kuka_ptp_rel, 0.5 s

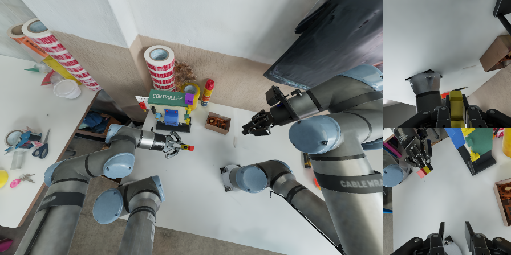R joints -87 -49 -121 -101 123 -48, 203 -281 327, -3 55 -84, 76 -53 -37, 33. L joints -82 -57 -145 -94 37 -42, 198 -16 181, -15 -83 -54, 92 -32 24, 19. Camera 69 6 762, 37 -13 -92, -15 -99 7

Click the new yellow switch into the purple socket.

R: GRIP(33.2)
L: PTP_REL {A1 4.01, A2 1.89, A3 -0.62, A4 -2.47, A5 -2.18, A6 2.21}
L: GRIP(0.0)
